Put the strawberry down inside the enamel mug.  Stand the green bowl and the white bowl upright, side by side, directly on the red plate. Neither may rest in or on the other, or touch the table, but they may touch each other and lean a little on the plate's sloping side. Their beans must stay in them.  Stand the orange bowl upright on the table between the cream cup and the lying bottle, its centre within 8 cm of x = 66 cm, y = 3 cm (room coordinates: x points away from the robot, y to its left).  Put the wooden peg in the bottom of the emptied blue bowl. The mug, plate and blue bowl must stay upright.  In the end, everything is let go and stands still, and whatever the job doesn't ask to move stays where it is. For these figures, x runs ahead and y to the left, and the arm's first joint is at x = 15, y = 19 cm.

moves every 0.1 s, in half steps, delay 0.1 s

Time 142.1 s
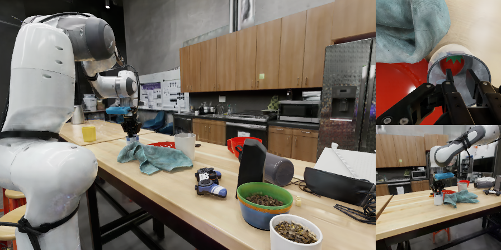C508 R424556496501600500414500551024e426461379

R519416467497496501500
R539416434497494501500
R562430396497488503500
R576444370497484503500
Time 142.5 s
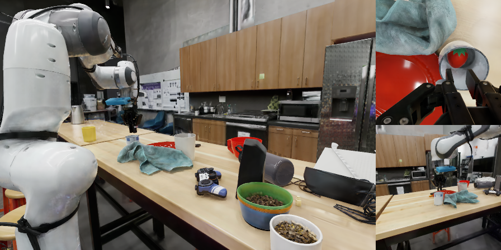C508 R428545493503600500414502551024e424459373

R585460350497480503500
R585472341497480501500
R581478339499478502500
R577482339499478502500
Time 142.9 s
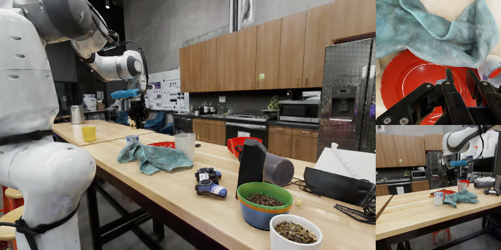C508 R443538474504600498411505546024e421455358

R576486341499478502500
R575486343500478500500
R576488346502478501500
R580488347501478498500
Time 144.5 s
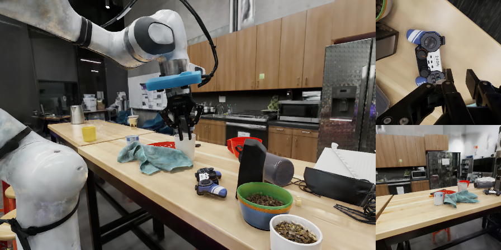C508 R499534386511599498402511516024e401465310

R593502362501478494500
R595504367499478493500
R593508382500480491500
R590512393500480491500
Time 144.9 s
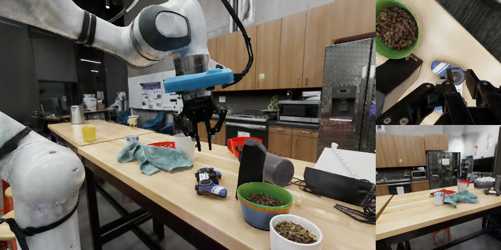C508 R511536365512599499401512508024e399467306

R577518416501484494500
R568524432500488496500
R553524456497490497500
R541520472495492496500
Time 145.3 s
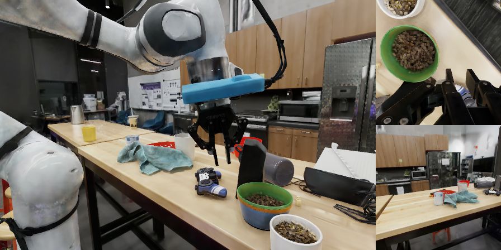C508 R519541353514599501401514504024e400468305

R531510485495494496500
R526502492495494496500
R523498493498494495500
R521494492498494495500
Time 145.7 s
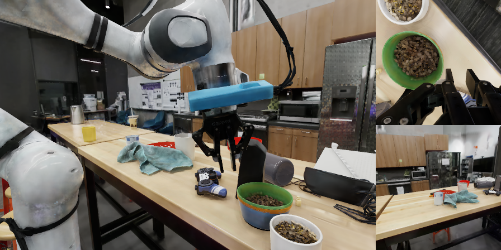C508 R521544351513599501401513503024e401467306

R521494492498494495500
R519494491498494495500
R518494490497496497500
R512496492
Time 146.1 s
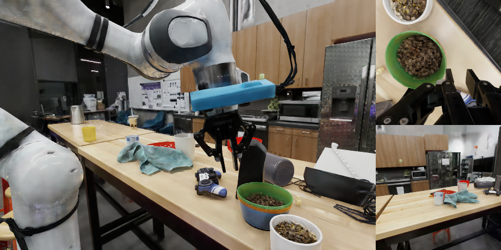C508 R522543351515599501401515502024e402467306

R509496495
R507496499
R504496500
hold
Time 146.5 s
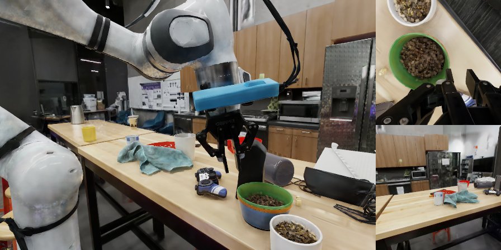C508 R524543350516599500401516501024e402466307

hold
hold
hold
R497500503
R497500503
R497500503
R497500503
R497500503
R497500503
R497500503
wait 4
R504516506
R508532512
R514554517
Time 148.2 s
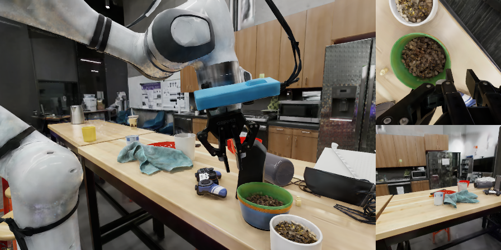C508 R524543350516599499401516500024e403466307

R522572519
R524576515
R525574509
R521562503
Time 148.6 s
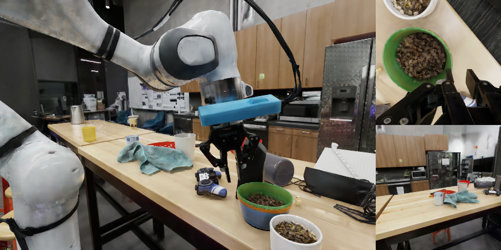C508 R525551353514599500401514499024e406464309

R520552500
R516540498
R514530498
R511522496
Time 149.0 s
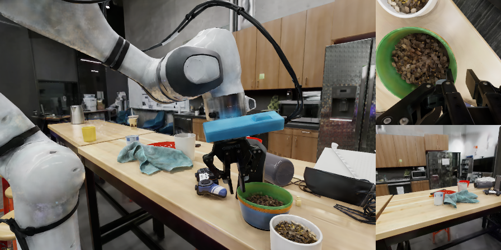C508 R527558353514599500401514499024e410462312

R511514496
R508510497
R508508497
R508508497
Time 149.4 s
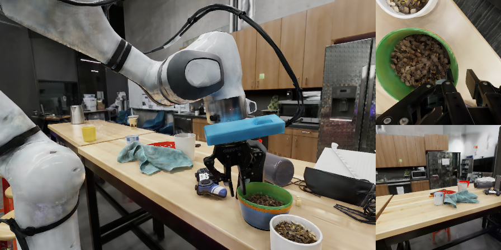C508 R527559353514599500401514499024e411462312

R508508497
R505508498
R503506499
hold
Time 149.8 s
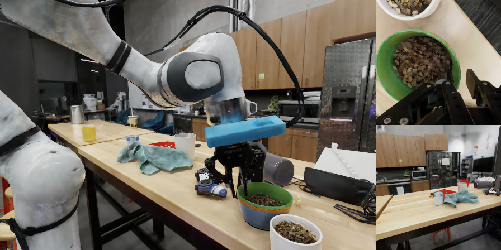C508 R528560353515599500401515500024e411462312

hold
hold
hold
R500500500500500500476
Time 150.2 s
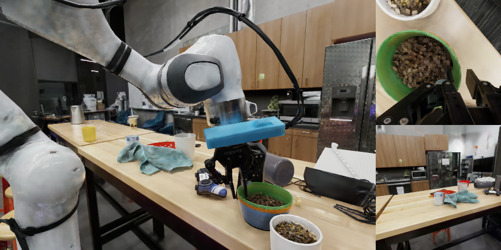C508 R528560353516599500401516501024e411462312

R500500500500500500476
R500500500500500500479
R500500500500500500488
hold
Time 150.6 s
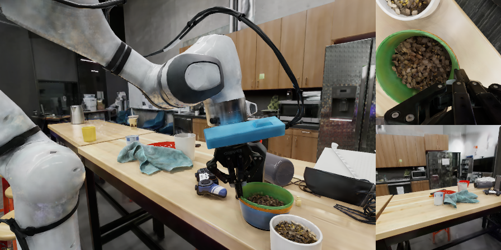C508 R528560353516599500401516501003e411462312

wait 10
R499484497
R497466497
R497428492
R494392489
R473354488
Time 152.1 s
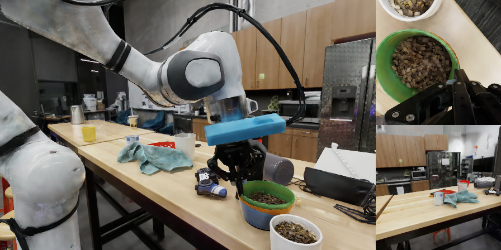C508 R529557352516599499401516501002e410462311

R448334488
R403350496
R367372504506498501498
R350408540506498501498
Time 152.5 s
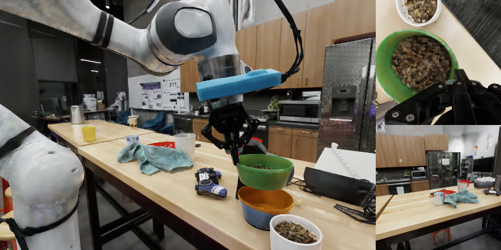C508 R523537350516599497401516501002e402466307

R345434575507498499498
R363458614507498499498
R381474637
R401482651
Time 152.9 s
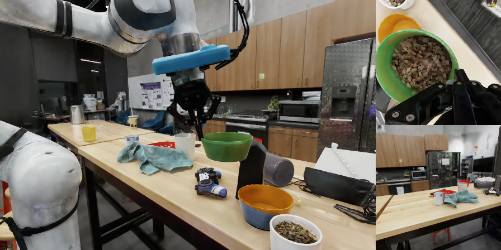C508 R505527361518598499402518501002e391473302

R417486660
R428488665
R440488668
R451486673
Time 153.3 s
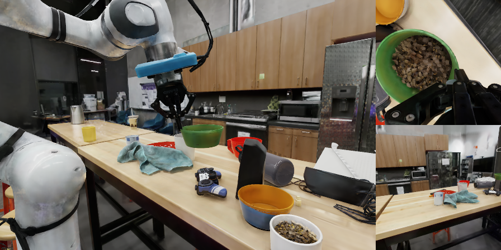C508 R492525386519598500402519500002e394471304

R456482675
R459482679498502504498
R458482681
R456482684
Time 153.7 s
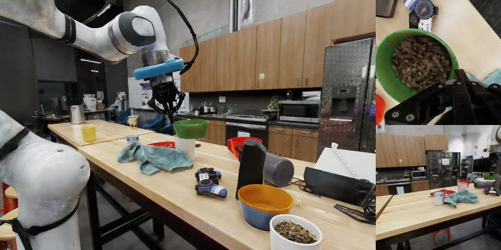C508 R486524407520598500402520501002e400464311

R456482686
R456482686499500506498
R453484687499500506498
R453484687499498506498
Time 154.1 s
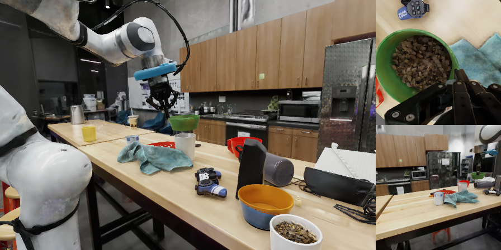C508 R480522432521598500402521501002e409457326

R450486688499498506498
R449486690499500506498
R449488690499500508498
R450502688499500508498
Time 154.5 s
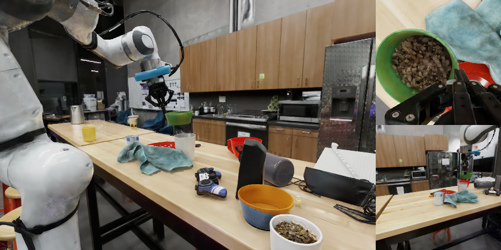C508 R473520460522597502403522501002e418454346

R451516682497500507498
R456552660493500506498
R463584641491500505498
R473606604492500503498
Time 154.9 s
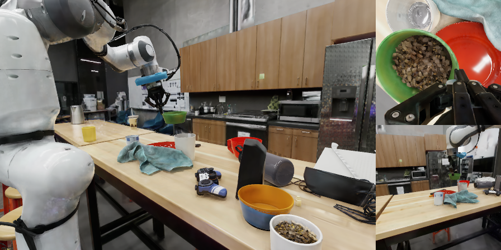C508 R468524481521598502402521501002e425456362

R481616577
R487602549
R489586530
R489558515
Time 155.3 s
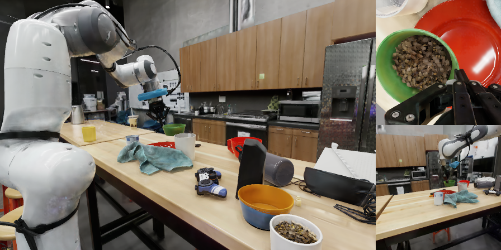C508 R466541492520598500402520501002e430460375

R487540505
R487520501
R487508499
R487502499
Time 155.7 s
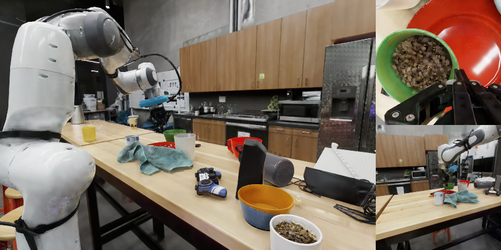C508 R466548494520598499402520501002e431461377

R487502499
R487502499
R488502497
R493502497
R497500497
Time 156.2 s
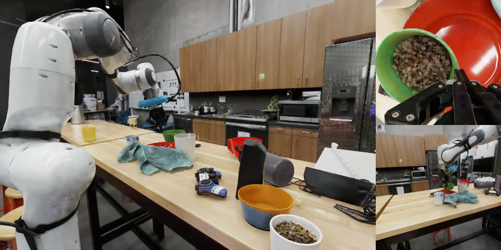C508 R464548494520598499402520501002e431461378

R502498496
R503498497
R503498497
R502498496
hold
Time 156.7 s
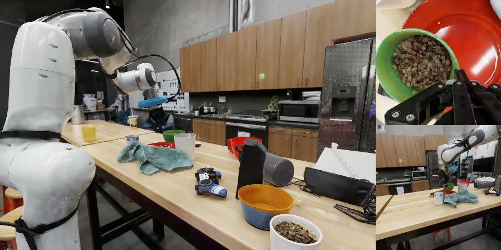C508 R464548494520598499402520501002e431461377

hold
hold
hold
hold
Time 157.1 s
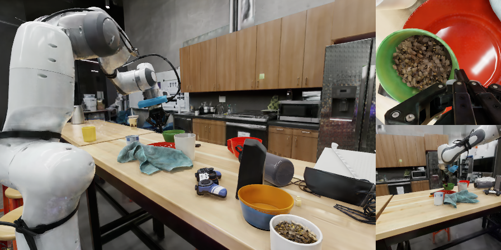C508 R464548493520598500402520501002e431461377

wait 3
R497516501500500496498
R495530502498500490498
R490546502496500485498
R487558505495500482498
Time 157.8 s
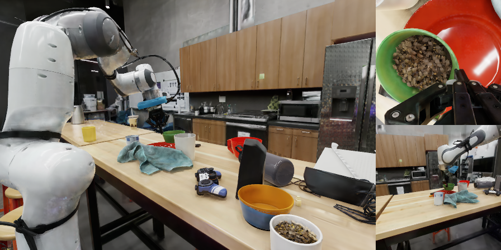C508 R465550493523597499403523500002e430461377

R488560508494500484498
R491558511495502487498
R497550512497502492498
R499542513
